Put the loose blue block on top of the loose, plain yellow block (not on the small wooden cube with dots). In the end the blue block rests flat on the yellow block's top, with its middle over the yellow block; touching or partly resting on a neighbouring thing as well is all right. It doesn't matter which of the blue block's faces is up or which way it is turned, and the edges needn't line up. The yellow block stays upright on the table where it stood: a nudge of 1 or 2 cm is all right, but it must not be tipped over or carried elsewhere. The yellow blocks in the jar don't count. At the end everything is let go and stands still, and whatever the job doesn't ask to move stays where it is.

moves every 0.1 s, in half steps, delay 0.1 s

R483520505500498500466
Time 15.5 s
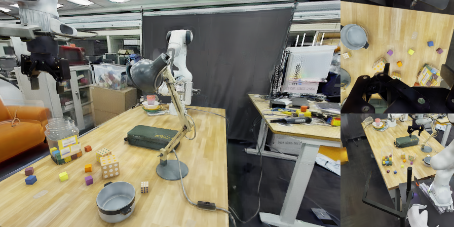C519 R404529376491600496403492522088e378434266

R467538509501498498466
R439572521501496496469
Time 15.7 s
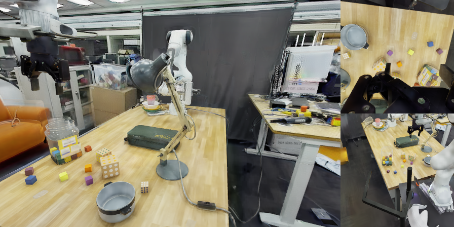C519 R403530376491599496403492521080e378434267

R420598528503496497480
R403622533503496497490
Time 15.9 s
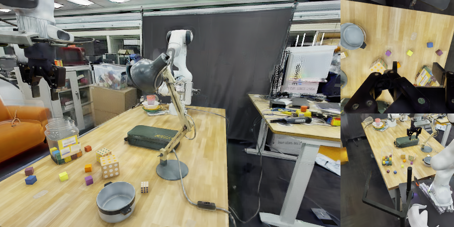C519 R399535378492600496402493519059e378434268

R394634534503496497500
R394642536503498497500
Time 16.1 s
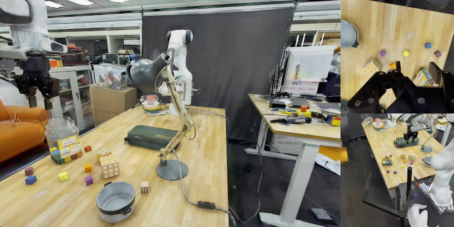C519 R392544380494600496402494517054e378434272

R395644537503498497500
R400648536503498497500
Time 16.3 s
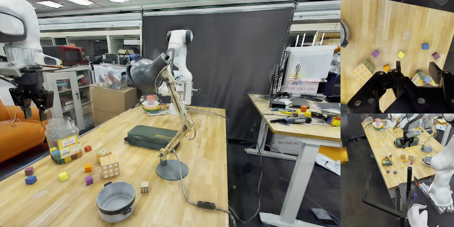C519 R383554382495600497401495515054e378434278

R406652536503496497500
R412658537504496495500
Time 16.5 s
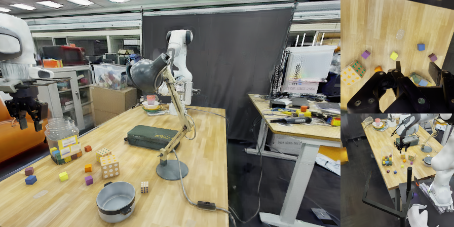C519 R375565384495600498401496514054e379435286

R417662536502494494500
R425668532502494494500
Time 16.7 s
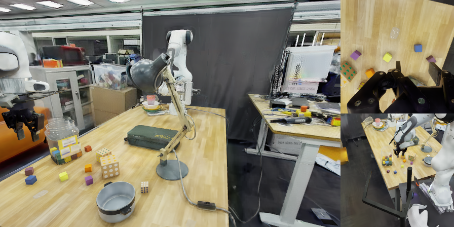C519 R369577386497600498401497512054e380437296

R430672534501496496500
R447658534503498499500
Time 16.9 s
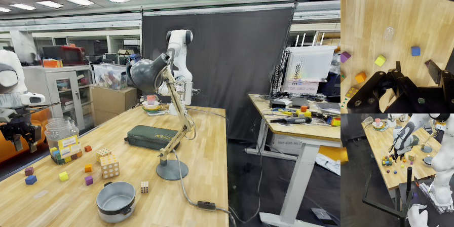C519 R363588387499600499400499510054e381441307

R465642532503498499500
R484608528
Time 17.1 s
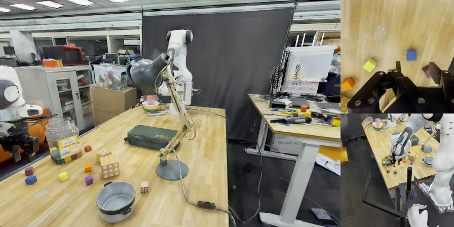C519 R359600387499600499400499508054e381446317

R493578525
R498544523
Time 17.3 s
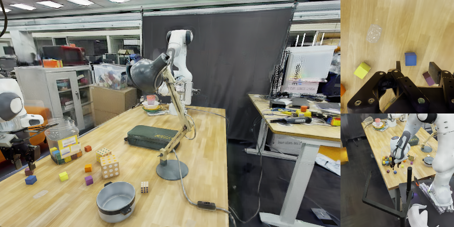C519 R357609388499600499400499508054e380452324

R501520522
R502504518
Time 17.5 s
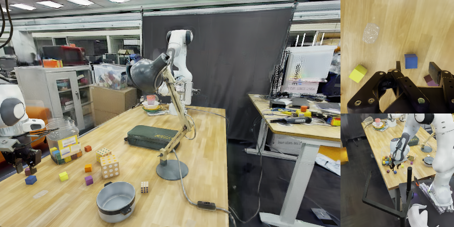C519 R357612389499600498400499508054e380454327

R503498516
R503498514
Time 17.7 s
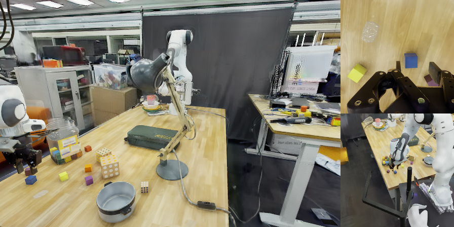C519 R357613389499600499400499508054e379455328

R504498512
R504500508
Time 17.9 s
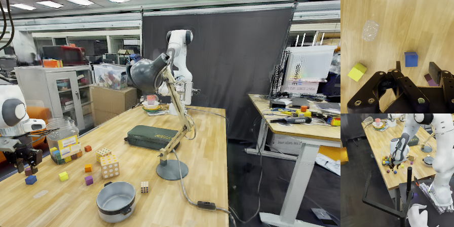C519 R357613390499600499400499508054e379455328

R501500504
hold
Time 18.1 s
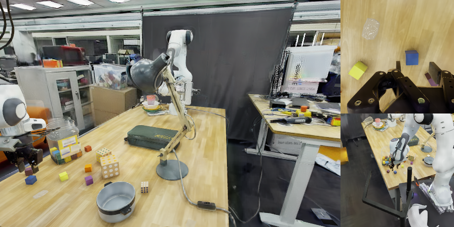C519 R357612391500600500400500508054e379455328

hold
hold
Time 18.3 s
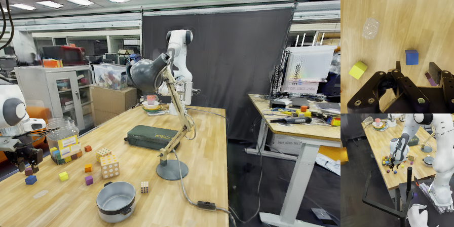C519 R357612391500600500400500508054e379455328

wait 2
R501518496500494500500
R500530494500490500500
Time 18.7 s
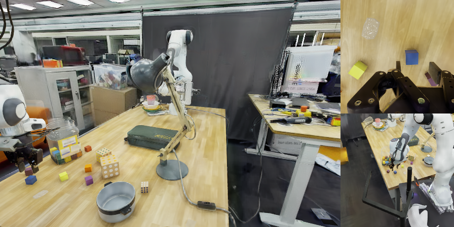C519 R357613391500600500400500508054e379455328

R501540492500488500500
R498540493500488500500
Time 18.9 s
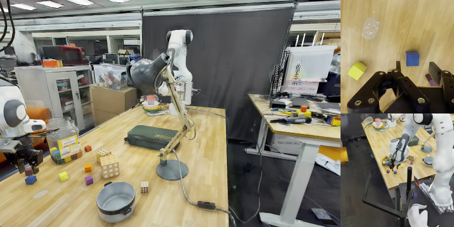C519 R357614390500600500400500506054e379456329

R499528496500490500500
R500522500500492500500
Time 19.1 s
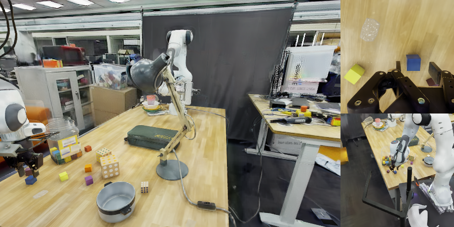C519 R357617389500600500400500504054e378458331

R501518503
R501518504
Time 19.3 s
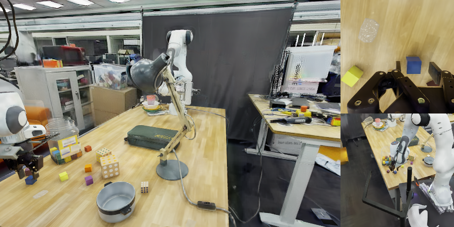C519 R357619389500600500400500503054e378459332

R501520503
R499520502
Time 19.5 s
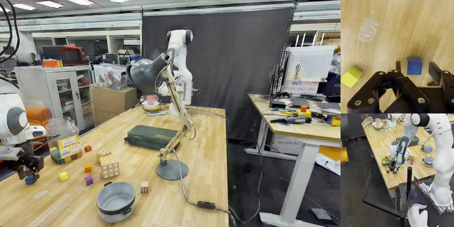C519 R357620389500600500400500503054e378460333

R499516502
R499510502
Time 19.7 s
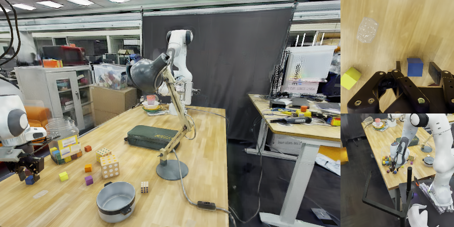C519 R357622389500600500400500502054e377461334

R501506503
hold
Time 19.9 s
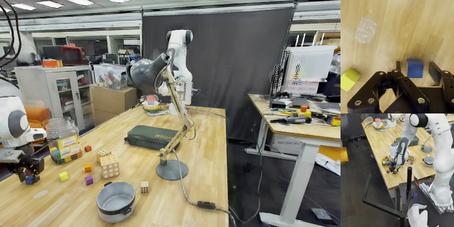C519 R357623389500600500400500502054e377461334

hold
hold
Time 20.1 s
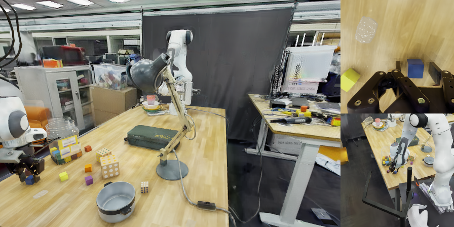C519 R357623389500600500400500502054e377462335

hold
R500500500500498500460
R500500500500498500460
